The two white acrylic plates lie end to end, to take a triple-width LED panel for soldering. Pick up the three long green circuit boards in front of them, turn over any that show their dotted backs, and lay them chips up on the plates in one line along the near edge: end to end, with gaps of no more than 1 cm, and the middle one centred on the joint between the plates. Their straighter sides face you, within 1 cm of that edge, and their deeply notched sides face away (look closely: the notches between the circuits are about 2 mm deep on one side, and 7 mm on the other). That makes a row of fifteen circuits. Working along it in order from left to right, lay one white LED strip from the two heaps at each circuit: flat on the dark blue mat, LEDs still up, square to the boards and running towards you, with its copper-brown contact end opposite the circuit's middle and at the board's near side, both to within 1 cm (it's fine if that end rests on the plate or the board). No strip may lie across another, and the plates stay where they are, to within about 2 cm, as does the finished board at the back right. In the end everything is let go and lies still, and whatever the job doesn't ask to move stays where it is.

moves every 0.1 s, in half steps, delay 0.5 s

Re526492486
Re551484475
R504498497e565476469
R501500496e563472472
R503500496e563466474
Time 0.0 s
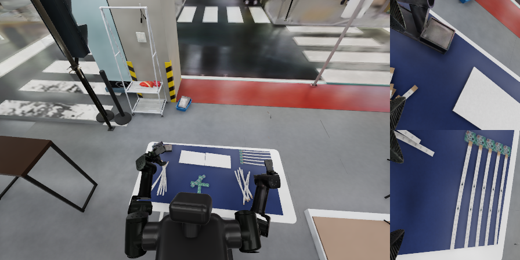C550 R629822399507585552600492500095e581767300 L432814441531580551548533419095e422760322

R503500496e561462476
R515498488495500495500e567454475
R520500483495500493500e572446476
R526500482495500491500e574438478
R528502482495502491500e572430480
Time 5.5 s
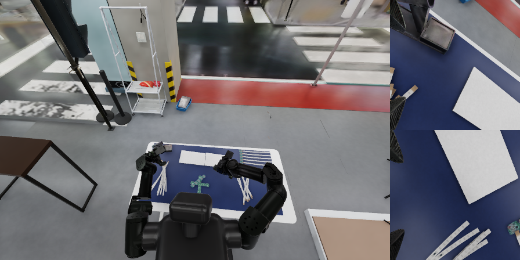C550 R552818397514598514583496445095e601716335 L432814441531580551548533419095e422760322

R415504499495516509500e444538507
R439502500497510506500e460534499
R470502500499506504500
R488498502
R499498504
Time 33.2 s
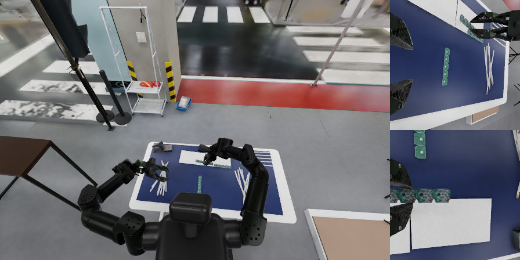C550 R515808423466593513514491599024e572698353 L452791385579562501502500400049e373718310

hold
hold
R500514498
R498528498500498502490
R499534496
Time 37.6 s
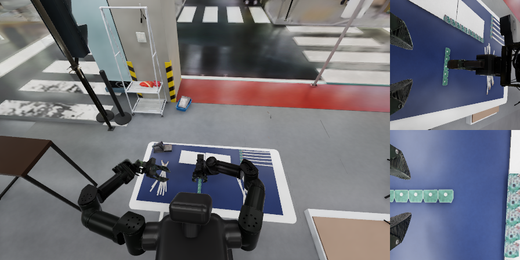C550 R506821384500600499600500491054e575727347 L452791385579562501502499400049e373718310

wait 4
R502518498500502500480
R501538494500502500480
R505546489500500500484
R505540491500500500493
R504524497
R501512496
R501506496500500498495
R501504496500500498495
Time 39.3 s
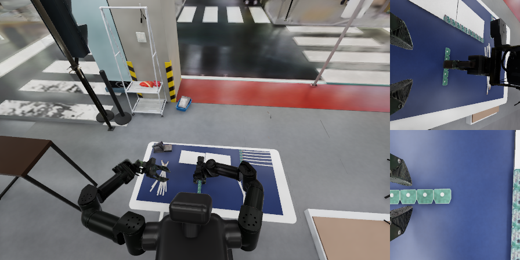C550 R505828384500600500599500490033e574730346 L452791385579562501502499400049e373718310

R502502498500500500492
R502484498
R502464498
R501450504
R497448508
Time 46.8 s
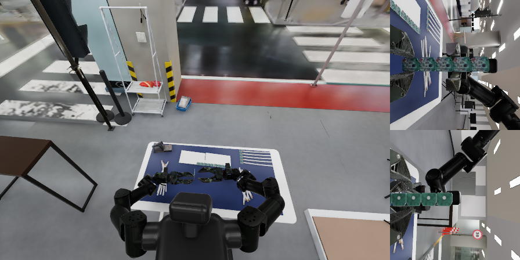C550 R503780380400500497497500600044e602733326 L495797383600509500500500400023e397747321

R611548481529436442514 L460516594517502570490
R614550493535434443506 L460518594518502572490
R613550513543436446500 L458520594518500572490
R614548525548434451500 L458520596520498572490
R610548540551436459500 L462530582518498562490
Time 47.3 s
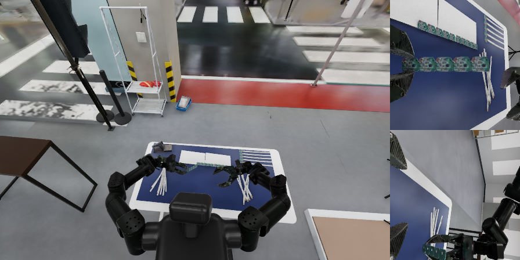C550 R531788372410530469467500594085e606725326 L481805405575566501495508400023e396728334

R607548548554438465500 L471540568515498554490
R604544557555440473500 L479546537506496531490
R600538568556442481500 L497546510501498510490
R592534569553448487500 L492530501
R588532569551448491500 L496512499
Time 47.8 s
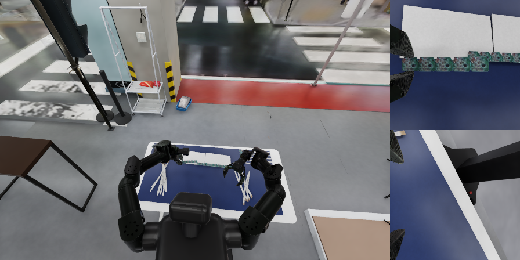C550 R560802372463579451419499559095e600718336 L469812428522597515488517402023e416717348

R570526557542458495500
R555516547532466498500e534490469
R527506525516484498500
R507498507504496499500
hold
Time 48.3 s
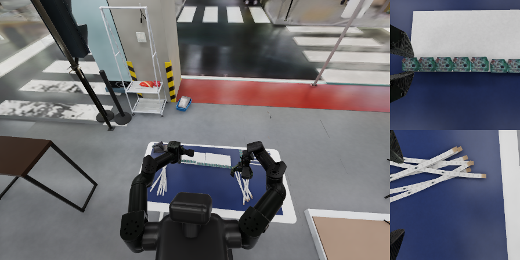C550 R583813386497598483401499515095e600714337 L466820435503598519486519403023e433721351

hold
R502498502
R502498502
R502500502
hold
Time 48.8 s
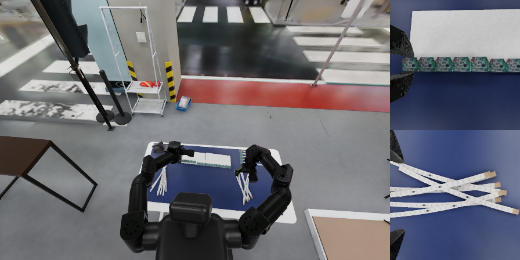C550 R591817392500600499400500497095e605712332 L466820434503598519486519403023e433721351

hold
hold
L504510501
L506522503501500504490
L508526499
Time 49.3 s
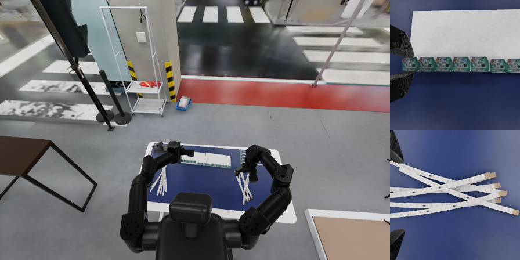C550 R591816392500600499400500497095e605712332 L466820435503598519486520403023e433721351

L509524495
L500514498
L502506498
L504502497
L504502497
L504502497
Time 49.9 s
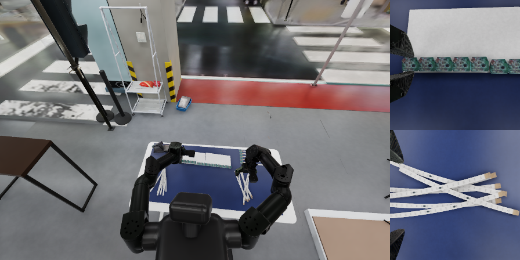C550 R591816393500600500400500497095e605712332 L467823435501598520486520403023e436723351

L504502497
L504502497
hold
hold
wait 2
L500500500500500500514
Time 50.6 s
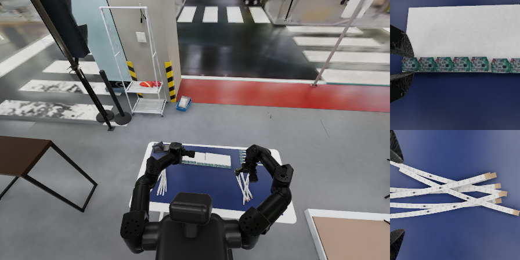C550 R591816393500600500400500497095e605712332 L467824435501598520486520403023e437724350

L500500500500500500511
L500480498500498500509
L497460496
L477444467496480499540
L457440435492462499540
L450452408490454497540
L448464398489448495536
L448484396489448493524
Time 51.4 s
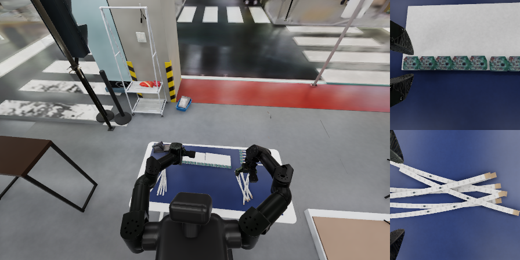C550 R591816393500600500400500497095e605712332 L467823434501598519486519403033e435722350

L455498403489452491515
L466508426491464493506
L477508451493476495500
L493502477497488496500
L499500492
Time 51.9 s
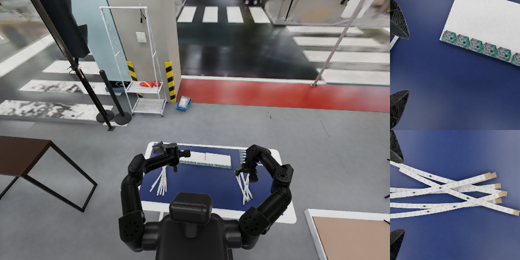C550 R591816393500600500400500497095e605712332 L455813414495599511524511404084e418715349

hold
hold
hold
hold
Le499468508
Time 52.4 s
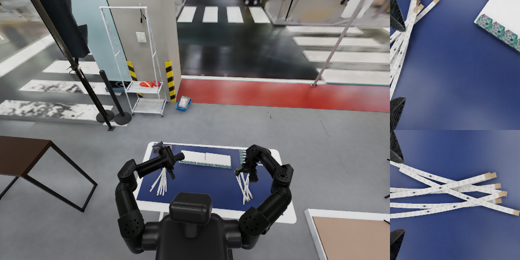C550 R591816393500600500400500497095e605712332 L448814400497600504546505412095e409720345

Le504440516
L489492509e511426519
L492494513e515428518
L486494520504500503500
L482490531509498505500
L489492524508498501500
L496496513
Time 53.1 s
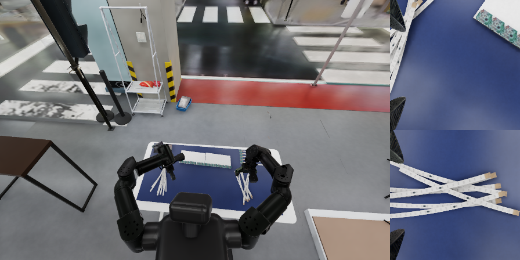C550 R591816393500600500400500497095e605712332 L449815398499600502547503412095e409715346

L495496507
L496500503
hold
hold
hold
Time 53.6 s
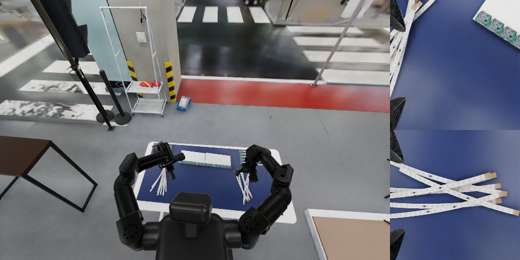C550 R591816393500600500400500497095e605712332 L449814400498600504546504411095e410709348

L492498503500486500500
L484496504498474500500
L471496510497452496500
L463498513497434496500
L449504515497418494500
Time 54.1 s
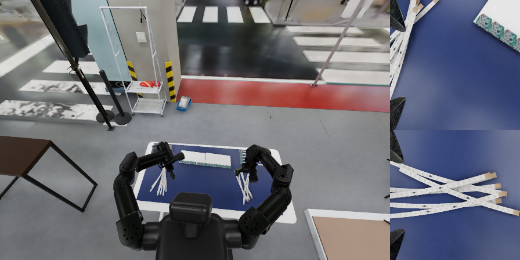C550 R591816393500600500400500497095e605712332 L448814400497600504546505411095e410707348

L448508515497410492500e499524496
L451514510497416492500e495516495
L444512515497422496500
L457512508497446496500
L474512501498464498500
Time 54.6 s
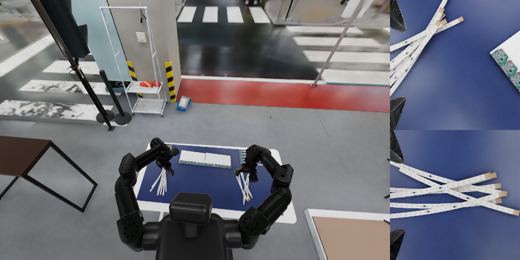C550 R591816393500600500400500497095e605712332 L442812403496600503572505430095e411711348

L492508501500482498500
L496506499
hold
hold
hold
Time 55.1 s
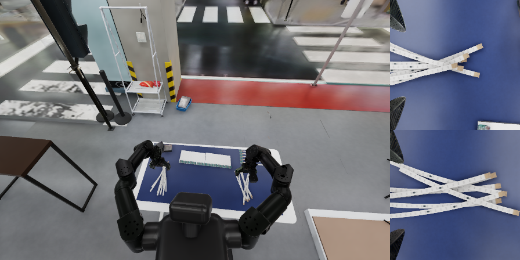C550 R591816393500600500400500497095e605712332 L430814407499600500599501490095e409716346

L504504481498502500460
L505506463498502500460
L511510432500502498460
L512512410500502498461
L517516385498502498478
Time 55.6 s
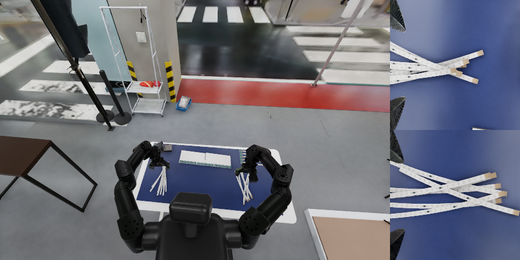C550 R591816393500600500400500497095e605712332 L429815407500600500600500497095e407718344

L520516378498502498488
L519514383
L516512395498504500500
L512510424
L509508446
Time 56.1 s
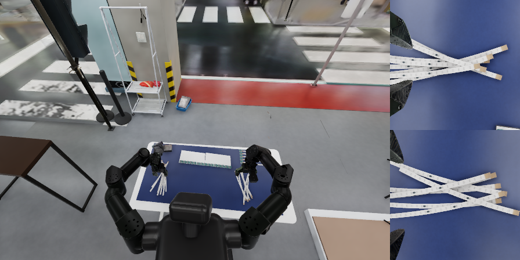C550 R591816393500600500400500497095e605712332 L431816393500600501600500497048e394720335

L501504474
L498504488
L497502496
L497502496
L497502496
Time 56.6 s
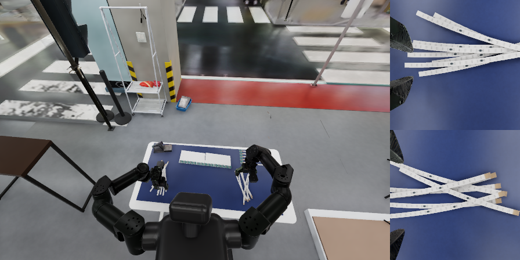C550 R591816393500600500400500497095e605712332 L436819370500600500600500495040e381722322

L497502496
hold
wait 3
L500518500500500500478
L500536500500500500478
L502540498500500500482
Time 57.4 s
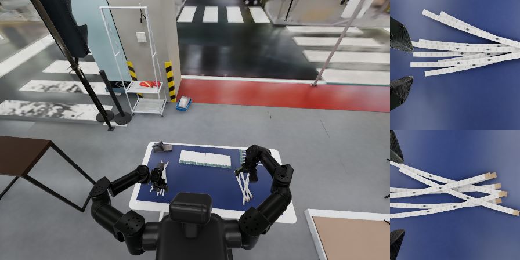C550 R591816393500600500400500497095e605712332 L435820367500600500600500495040e380722320

L504534499500502500493
L502520502500500498495
L502512500
L502506500500500500489
L504506499500500500489
L504504499500500498491
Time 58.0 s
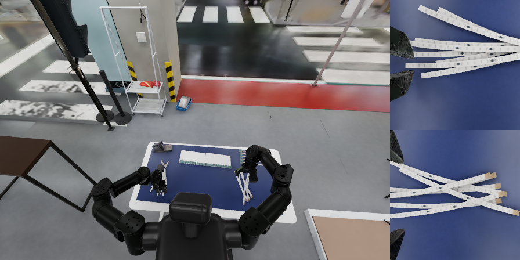C550 R591816393500600500400500497095e605712332 L435825367500600500600500495019e381724320

L506500497
L508480497
L508462497
L504454503
L501452510
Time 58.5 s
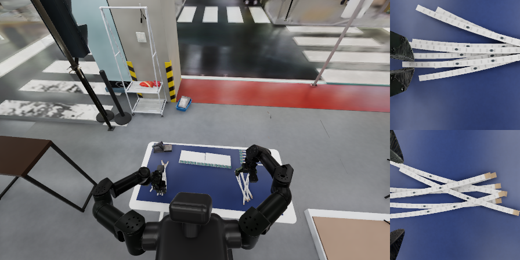C550 R591816393500600500400500497095e605712332 L434827367499600500600501494010e381725321

L503470508
L503486508
L503496504
L503496504
L501496504
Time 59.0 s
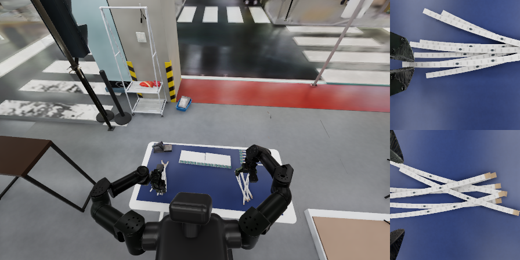C550 R591816393500600500400500497095e605712332 L435822366500600499600500494009e380723320

L501496504
L501498504
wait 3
L513490504498502500500
L525480505498506500500
L554470511496512501500
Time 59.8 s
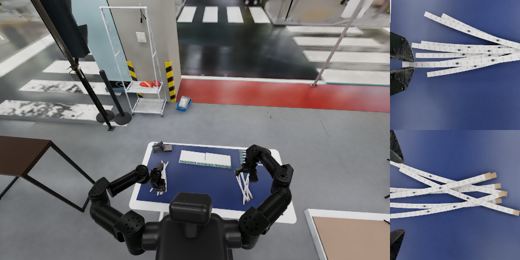C550 R591816393500600500400500497095e605712332 L435818367501600500600499494009e380722320

L574462512494516501500
L589472515492520501500
L585486515492520503500
L564500510494514503500
L543504506496510501500e541484537
L516506502e519482522
L503500504
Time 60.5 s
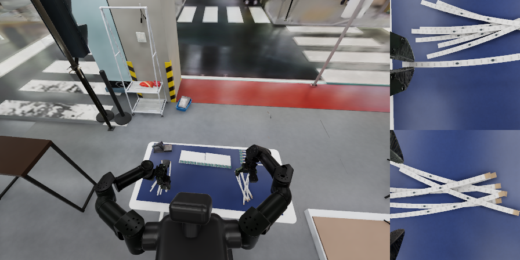C550 R591816393500600500400500497095e605712332 L444812368500600497599499488009e384721326

hold
L500504498
hold
hold
hold
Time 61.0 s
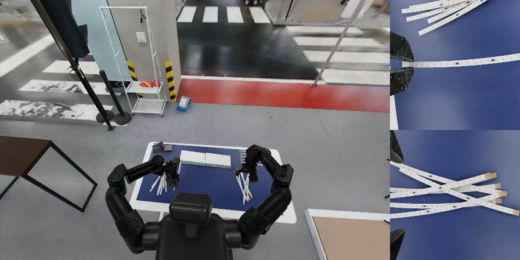C550 R591816393500600500400500497095e605712332 L458811371499600492597499476009e396720338

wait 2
L500520500
L498540500
L497560494
L495570495
L498558498500500502500
L499538504
L503518510
L500508512
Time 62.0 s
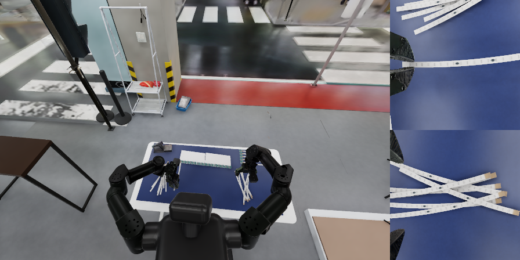C550 R591816393500600500400500497095e605712332 L458816372499600493597500477009e398722338

L499504506500500500507
L500506502500500500506
L500504500500500500505
hold
hold
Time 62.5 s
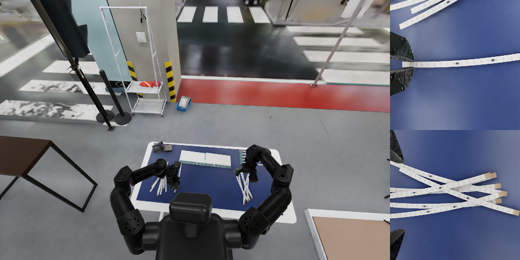C550 R591816393500600500400500497095e605712332 L458826373498600493597500477009e401726338

hold
L498486498
L496468499
L462458505502506500526
L429458509504512499526
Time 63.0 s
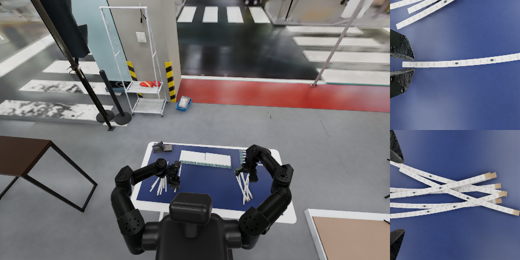C550 R591816393500600500400500497095e605712332 L458827374498600493597500477014e401726339

L397468514506514499520
L387476513508518497508
L379488514508518499500
L379492512506518499500
L392498510506516499500
L403502511506514499500
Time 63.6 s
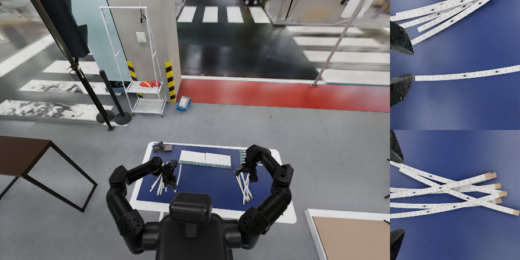C550 R591816393500600500400500497095e605712332 L449820373498600493595500470035e395722336

L434504503504510497500e475478477
L454502502502506500500e482476484
L476498503
L490498503
hold
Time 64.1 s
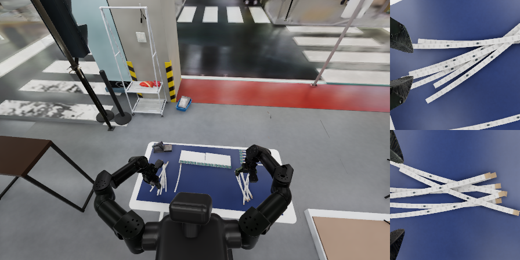C550 R591816393500600500400500497095e605712332 L420819375499600499589500455039e384717327

hold
hold
hold
hold
hold
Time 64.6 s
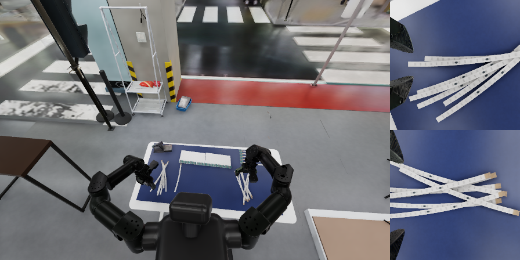C550 R591816393500600500400500497095e605712332 L412820375499600500587500451039e380714324

hold
L500516500500500500479
L500534502500500500479
L499542496500500500483
L501538494498500500492
L499524494498500500494
L502514498
L502506498500500500489
L502506498500500500491
L502504498498500500494
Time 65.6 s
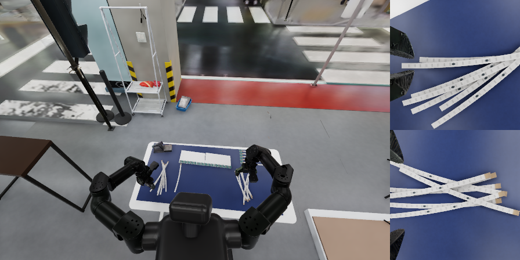C550 R591816393500600500400500497095e605712332 L412825376500600501587501451020e381716324

L501504496
L501486496
L501468496e492474497
L500456502e490468497
L497454504
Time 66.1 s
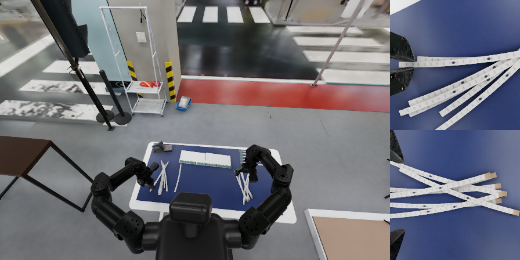C550 R591816393500600500400500497095e605712332 L412827376499600501587501451009e382717324

L498474500
L500492502
hold
hold
L520496499500498500500
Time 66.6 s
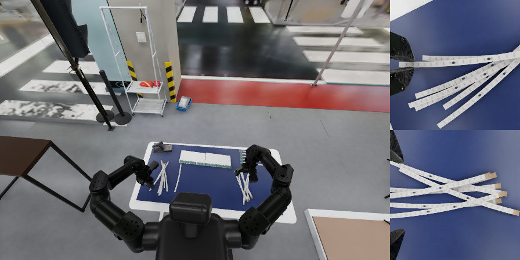C550 R591816393500600500400500497095e605712332 L412821376499600499587500451009e381714325

L536494497500494500500
L572494495498490498500
L591494490496488501500
L615496487496486501500
L621502484494484501500
L624510480492486501500
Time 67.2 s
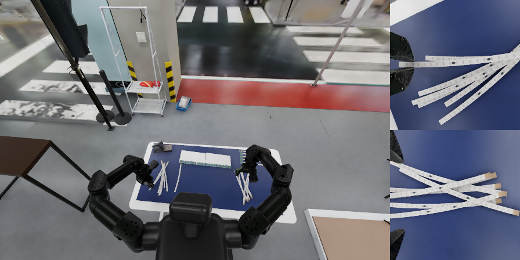C550 R591816393500600500400500497095e605712332 L414818375499600500588501452009e381713325

L625512482494486501500
L613516483494488501500
L602518480494490501500
L573516486496492501500
L549512488496494501500
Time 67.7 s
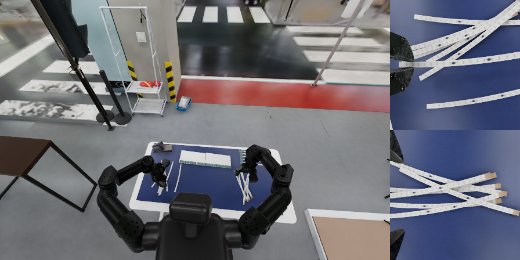C550 R591816393500600500400500497095e605712332 L439817374498600497594501465009e389716333

L522508495e515498510
L509506495
hold
hold
hold
